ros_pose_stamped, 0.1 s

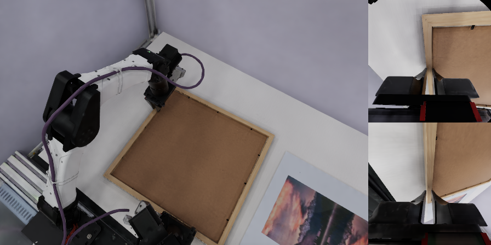R 164 0 37, 34 10 -94, 94 6 34, 16. L 444 319 26, 18 9 -98, 3 -100 -8, 16. Camera 137 -6 756, 37 26 -89, 57 -82 0
right_pose: {position: {x: 0.1637, y: 0.0005, z: 0.0369}, orientation: {x: 0.669, y: 0.722, z: 0.153, w: 0.091}}
right_gripper: {position: 0.0159}
left_pose: {position: {x: 0.4436, y: 0.3192, z: 0.0263}, orientation: {x: -0.995, y: -0.012, z: -0.090, w: 0.043}}
left_gripper: {position: 0.0157}

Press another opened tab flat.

right_pose: {position: {x: 0.1640, y: -0.0017, z: 0.0244}, orientation: {x: 0.678, y: 0.715, z: 0.139, w: 0.096}}
right_gripper: {position: 0.0164}
left_pose: {position: {x: 0.4381, y: 0.3038, z: 0.0095}, orientation: {x: -0.997, y: -0.009, z: -0.071, w: 0.007}}
left_gripper: {position: 0.0000}
